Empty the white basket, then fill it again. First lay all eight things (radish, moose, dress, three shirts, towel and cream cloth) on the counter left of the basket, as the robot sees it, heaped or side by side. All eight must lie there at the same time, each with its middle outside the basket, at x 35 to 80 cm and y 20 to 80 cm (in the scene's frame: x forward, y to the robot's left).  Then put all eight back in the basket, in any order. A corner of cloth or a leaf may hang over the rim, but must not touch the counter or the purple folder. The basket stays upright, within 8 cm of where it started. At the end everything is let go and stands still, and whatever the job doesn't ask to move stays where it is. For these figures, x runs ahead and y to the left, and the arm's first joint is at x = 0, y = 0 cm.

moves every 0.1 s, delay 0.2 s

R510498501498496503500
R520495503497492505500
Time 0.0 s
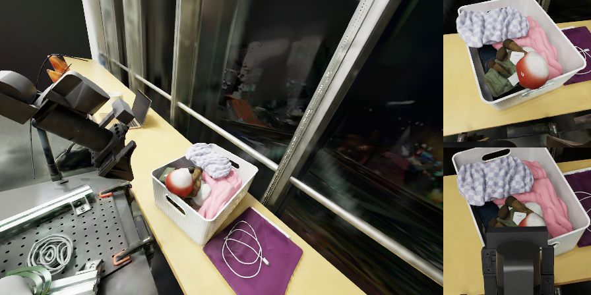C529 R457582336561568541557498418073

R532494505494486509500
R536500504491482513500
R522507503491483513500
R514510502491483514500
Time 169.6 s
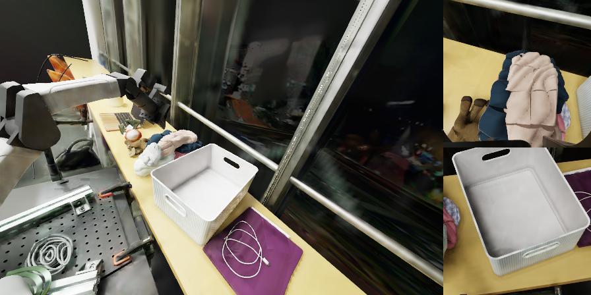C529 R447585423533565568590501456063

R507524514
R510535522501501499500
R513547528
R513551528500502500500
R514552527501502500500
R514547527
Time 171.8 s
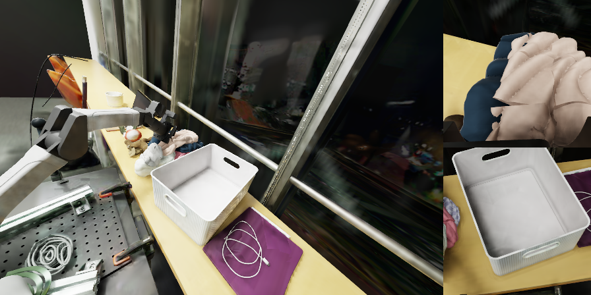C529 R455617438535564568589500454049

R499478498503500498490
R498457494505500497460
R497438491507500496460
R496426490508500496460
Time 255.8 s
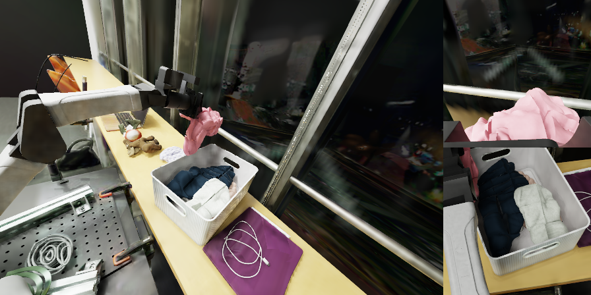C529 R493559417554520582583503444044

R510475460499499498490
R506474466
R507477464499500498490
R507480465
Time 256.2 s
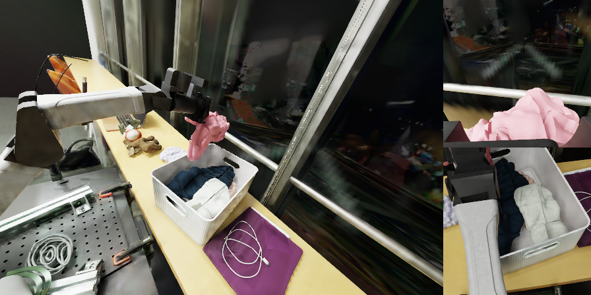C529 R501559407556522580582503442044

R509482462498499499490
R506482468
R507485467498500498490
R507487469498500498490
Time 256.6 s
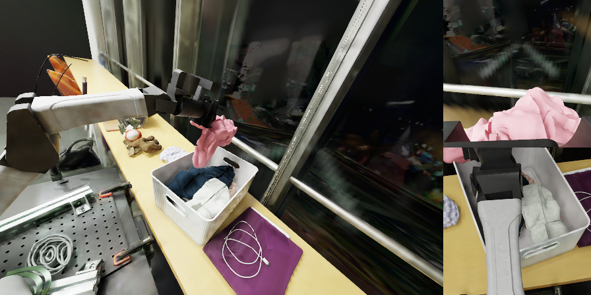C529 R508559397557523579580503441044

R510492467497499499490
R505493474
R503505478495499501490
R501518486493498503490
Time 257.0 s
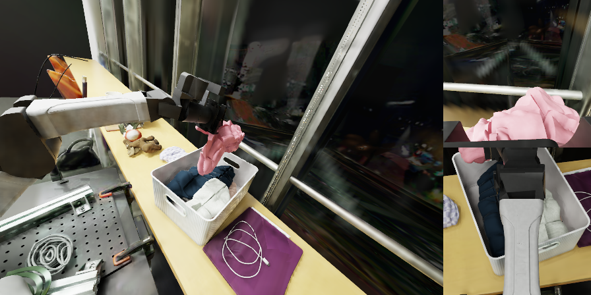C529 R514559388559525577579503439044

R499525490492497504490
R497538495490497507490
R498551497488498509490
R498555498487499510490
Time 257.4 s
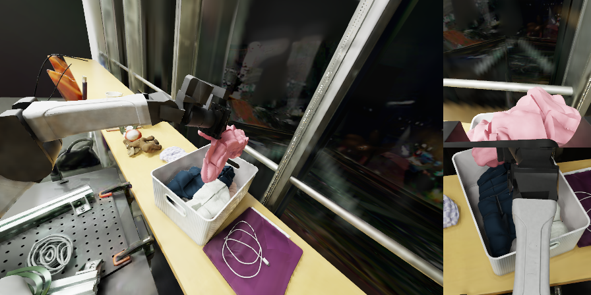C529 R517561383559527576579501438044

R496560499486499511490
R495560499486499510490
R495552499487499509490
R494551500488499508490
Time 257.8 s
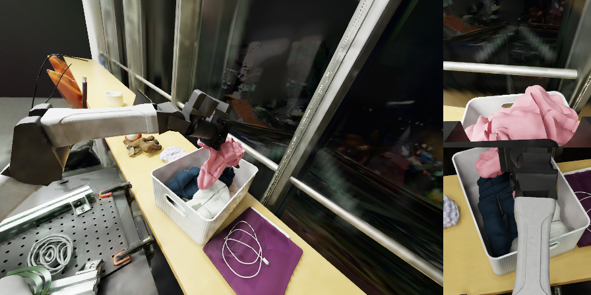C529 R518575383556538574579502439044

R494549500488500507490
R494544500489500506490
R493537500490500505490
R492535501491499505490
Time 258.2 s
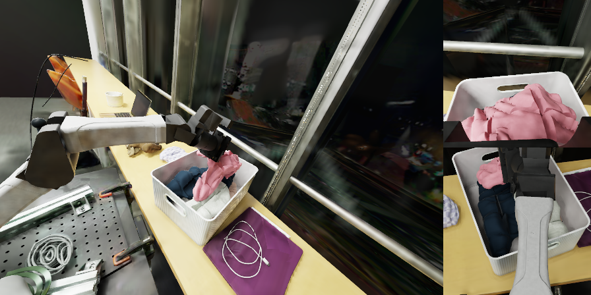C529 R519588382553548570579503438044

R491533500492499505490
R491530500492499505490
R491529500492499505490
R492528501492499505490
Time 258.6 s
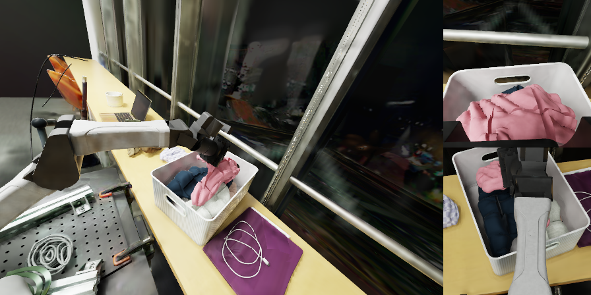C529 R520594382552552568579502438044

R491528501493499505490
R491524501493499504490
R490520501494499504490
R490520501494499504490
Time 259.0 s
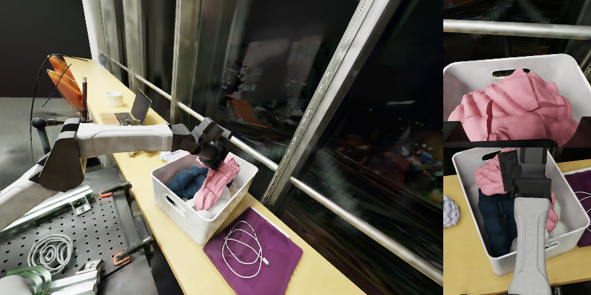C529 R520599382551555567578502438044

R490520501494499504490
R490519501494499504490
R490518501494499504490
R490517501494499504490
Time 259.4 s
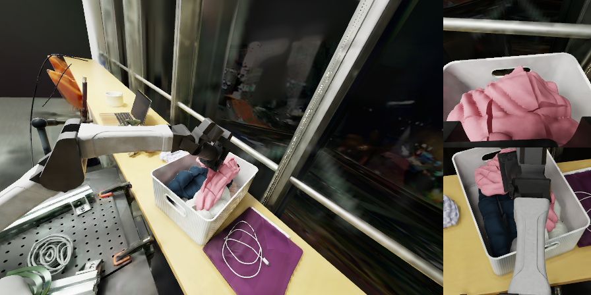C529 R520599382551555566579502438044

R490516500494499504490
R490516500494499504490
R490515500495499504490
R492514499496500504490
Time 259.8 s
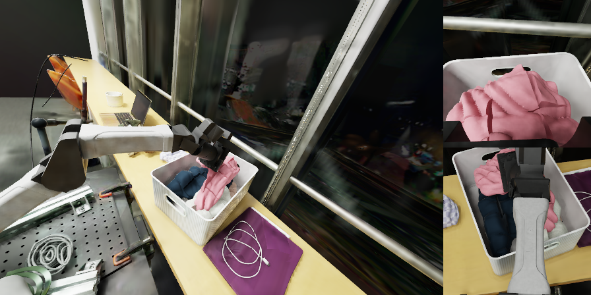C529 R520600382551556566579501438044

R495512497497500503490
R497510496498500503490
R499509496
R499508497
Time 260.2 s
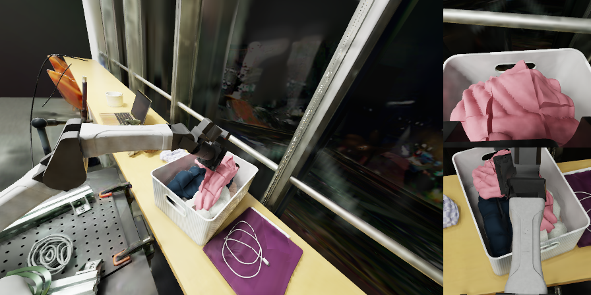C529 R518601383549558565579500439044

R499507498
R498506499
R498504499
R499502500
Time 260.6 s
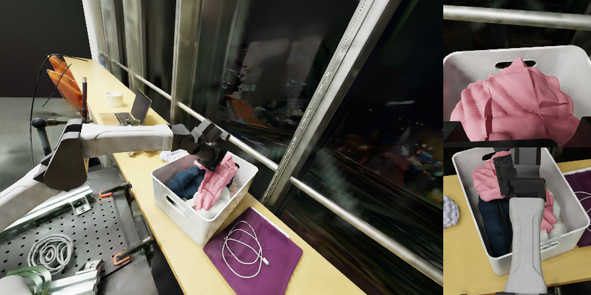C529 R518603383549559564579501439044

hold
R502491503502500497490
R504485504503500496490
R504484503503500495490
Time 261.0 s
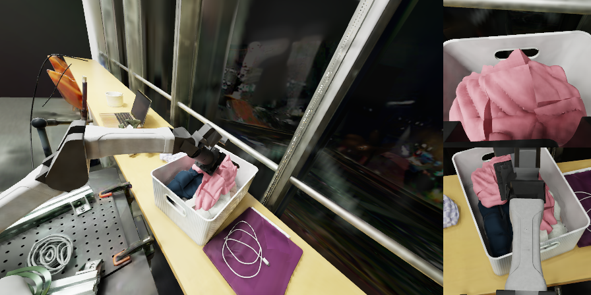C529 R516608382546563562579503439044

R505482503503500495490
R505483503503500495490
R504483503503500496490
R504484502503500496490
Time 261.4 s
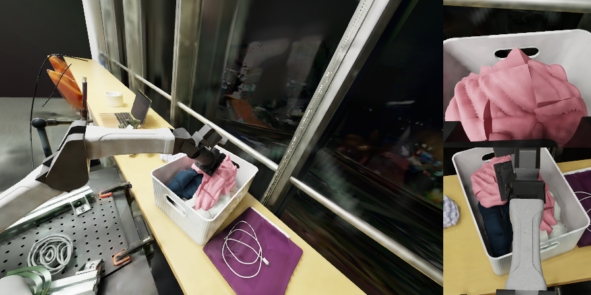C529 R516608382546563562579503439044

R503485502502500496490
R502486502502500497490
R501487501502500497490
R501488500
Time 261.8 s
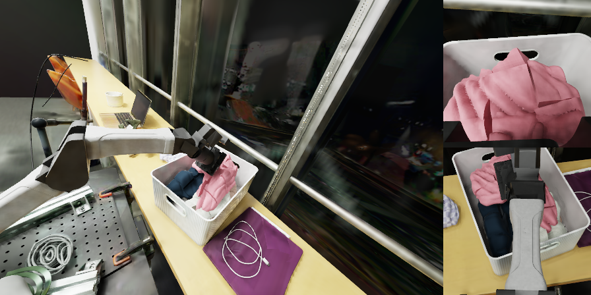C529 R517607383547562563579502439044

R501490500
R499497500
R499505499
R498511499498500503490
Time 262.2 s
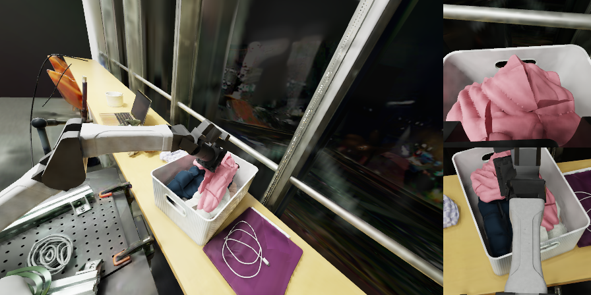C529 R518602383549559565579500439044

R498512498498500503490
R498511499498500503490
R498511498498500503490
R498511499498500503490
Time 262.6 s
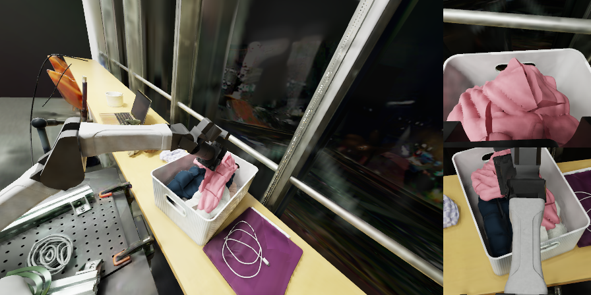C529 R518601383550558565579500439044

R498510499498500503490
R499510499
R500508500
R500507500
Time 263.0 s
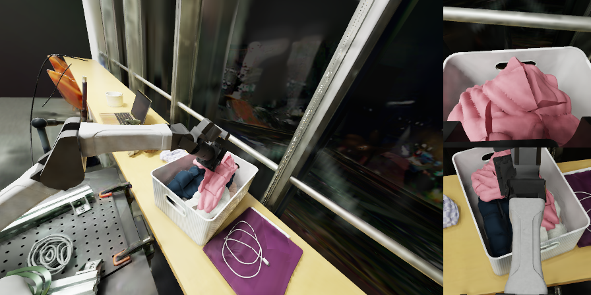C529 R517602383549559564579501439044

R500507500
R500505500
R500505500
R500504500
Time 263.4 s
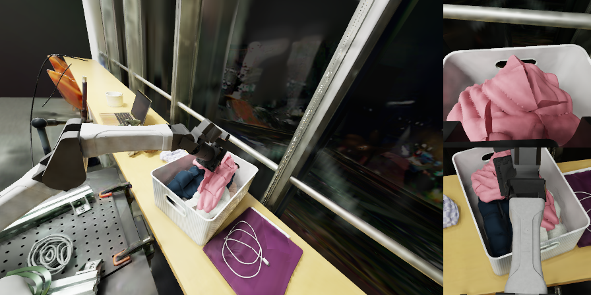C529 R517603383548560564579501439044

R500503500
R500502500
hold
hold
